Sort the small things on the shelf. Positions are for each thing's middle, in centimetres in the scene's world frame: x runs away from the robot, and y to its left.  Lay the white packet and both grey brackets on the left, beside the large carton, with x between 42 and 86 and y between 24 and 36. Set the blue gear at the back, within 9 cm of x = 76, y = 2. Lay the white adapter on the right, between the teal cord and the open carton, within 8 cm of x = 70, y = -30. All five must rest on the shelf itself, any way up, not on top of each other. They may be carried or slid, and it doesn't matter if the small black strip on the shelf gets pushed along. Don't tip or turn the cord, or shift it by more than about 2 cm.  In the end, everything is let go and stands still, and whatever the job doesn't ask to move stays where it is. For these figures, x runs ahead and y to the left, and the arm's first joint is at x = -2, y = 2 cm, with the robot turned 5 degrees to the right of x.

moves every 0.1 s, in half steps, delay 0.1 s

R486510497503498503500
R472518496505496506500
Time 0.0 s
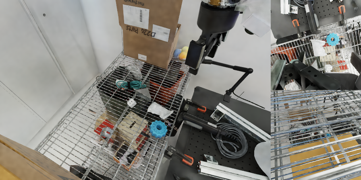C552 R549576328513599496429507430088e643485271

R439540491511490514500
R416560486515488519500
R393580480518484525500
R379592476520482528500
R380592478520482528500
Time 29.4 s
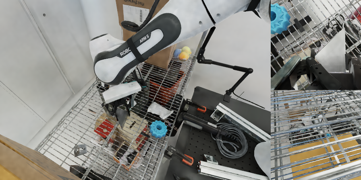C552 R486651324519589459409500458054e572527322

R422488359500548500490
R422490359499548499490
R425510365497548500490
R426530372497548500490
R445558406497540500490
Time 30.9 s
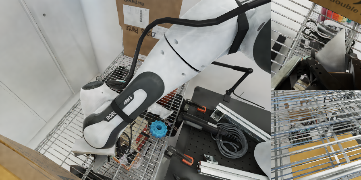C552 R467670286498590456400501505054e561536309

R480508502
R483506502
R483504502
R486504502
R492504500
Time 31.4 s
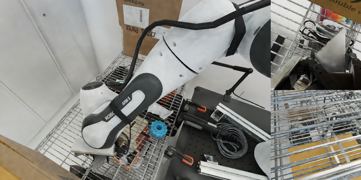C552 R465671287497590456400500506054e560537309

R497502500
hold
R503498500
R504496499
R504498499
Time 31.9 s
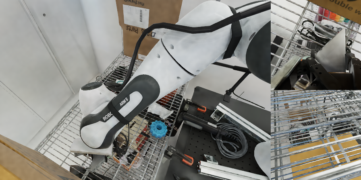C552 R464671287497589455400499506054e559539308

R504498499
R504498499
hold
hold
hold
R501498501500500500528
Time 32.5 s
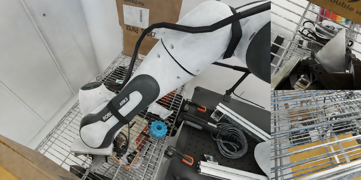C552 R464671286498589455400500505054e559539308

R501498501500500500528
R501498501500500500528
R501498501500500500520
R501498501500500500511
hold
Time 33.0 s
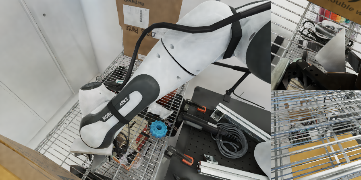C552 R464671286498589455400500505081e559539308

hold
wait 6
R503484506
R502468514
R505436531499496499500
R510410546
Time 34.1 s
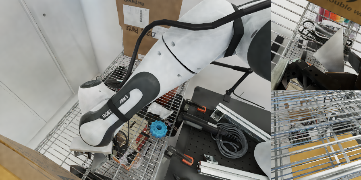C552 R464669288498589455400500505082e560537309

R534402575500474497500
R561404597500454494500
R593436613503440492506
R609468625506434492506
R619498624506432492505
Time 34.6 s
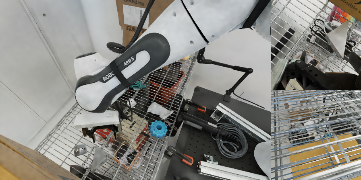C552 R473652303511588454402503482086e566529313

R622516618506430492500
R622522616507428493500
R624522614507428493500
R623518610509428495500
R623514607509430495500
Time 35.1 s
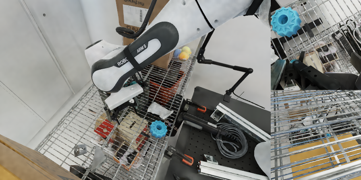C552 R496653327533588466419508442088e570527319

R614510598509436495500
R608508591510440496500
R594508576509448497500
R580512565508452500500
R562518549508460503500
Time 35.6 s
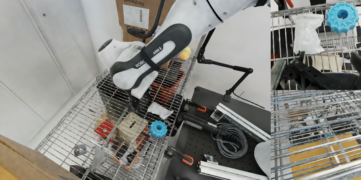C552 R517655345547587483446513417088e574523321

R550524538507466504500
R533524524505476506500
R519524515505484506500
R505518509507490507500
R497512506507492507500
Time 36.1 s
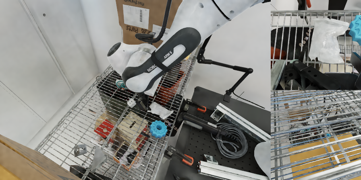C552 R526658351550586491459514410088e577520321

R491508505505492509500
R491506505505494509500
R491506505507494507500
R491508505507494507500
R493508504505496506500
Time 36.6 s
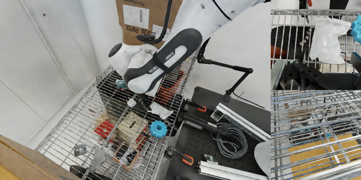C552 R526659351549587492460515409088e577520321

R496504501
hold
hold
hold
hold
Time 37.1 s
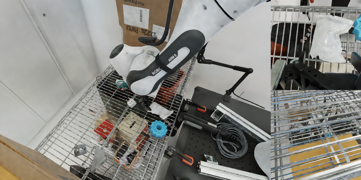C552 R526659352548588495462515409088e577519321

hold
hold
R503516492
R509530486
R517546484499498499500
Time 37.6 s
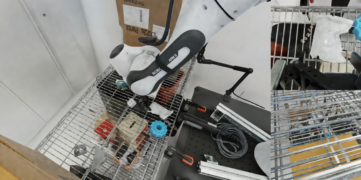C552 R526660351547588495461516409088e577519321

R525560485
R524562494
R525560504
R522550512
R519544515
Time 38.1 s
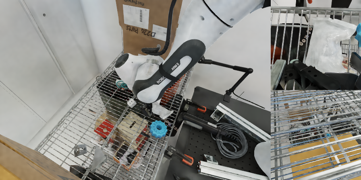C552 R531668349548588495462516409088e577521322

R512536510491504505500
R507530504483510508500
R504526502477512511500
R500522497474512513500
R497520494477508511500
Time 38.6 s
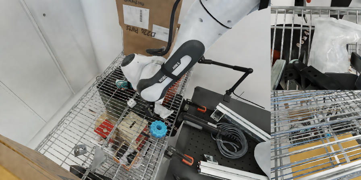C552 R534672350545589489458510410088e578523325

R495518491481506509500
R492516488486504505500
R489514488490502504500
R489514488491500503500
R489514491491500503500
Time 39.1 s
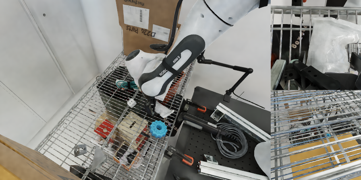C552 R534673350542589482455504411088e580523328

R490512495493500504500
R493510501
R493506504
R493504504
R494504503
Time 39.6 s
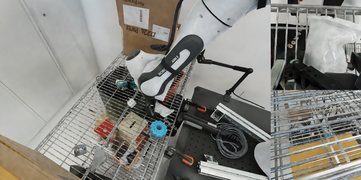C552 R534674349540589479455500411088e580524329

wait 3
R503496500
R503496500
R503496500
R503496500
R503496500
R503496500
R503496500
R503496500
R503496500
R503496500
R503496500
R503496500
R503496500
R504498499
R504498499
R504498499
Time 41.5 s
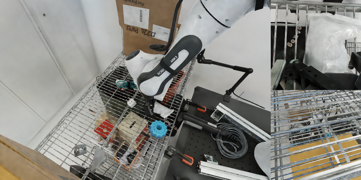C552 R532675350540589479455499411088e580525330

R504498499
R504498499500500497460
R504498499500500497460
R504500499500500497460
R503502497500500497460
R501502499501500499460
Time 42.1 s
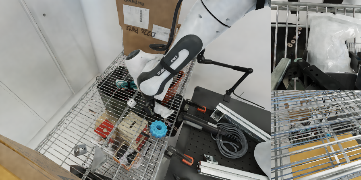C552 R533674350540589479455499411079e580525329

R500502500501500499460
hold
hold
hold
hold
R500484503
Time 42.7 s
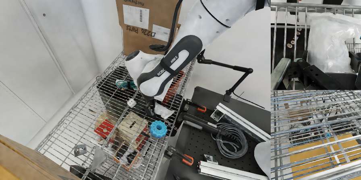C552 R533674349540589479455500411079e580524329

R500466503
R497428500500502500490
R495392494500504500490
R472380450499518501490
R452380408498532504490
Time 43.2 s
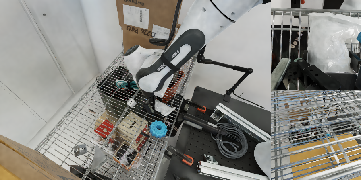C552 R532666350541589479453501412079e581521327

R436412368500540503490
R428444348499544501490
R426474339499546501490
R423490339499548501490
R417498347500550503490
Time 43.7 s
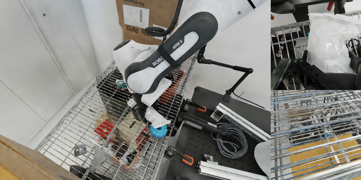C552 R519653325535589470433501426078e582512318

R413500352498550504490
R408500353500550506490
R405502353500550506490
R407520354500550506490
R407536357498552504490
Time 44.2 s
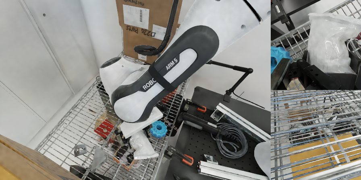C552 R504652296524589462414502449078e577513310

R424568387498546504490
R439594417497540503490
R456598456496528504490
R467592485496518504490
R469572502496510504490
